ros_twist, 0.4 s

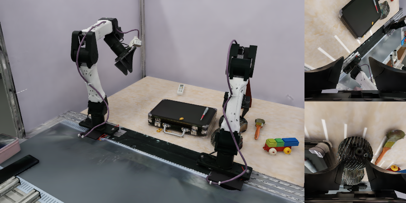R 353 -253 61, 26 3 -96, 14 -99 0, 70. L 196 250 257, 22 -63 -75, -54 -72 44, 84. Camera -836 -459 670, 79 44 -42, 49 -87 0

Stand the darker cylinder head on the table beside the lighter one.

right_twist: {linear: {x: 0.000, y: -0.003, z: 0.000}, angular: {x: -0.01, y: 0.01, z: -0.01}}
right_gripper: {position: 0.083}
left_twist: {linear: {x: 0.000, y: 0.000, z: 0.000}, angular: {x: 0.00, y: 0.00, z: 0.00}}
left_gripper: {position: 0.084}
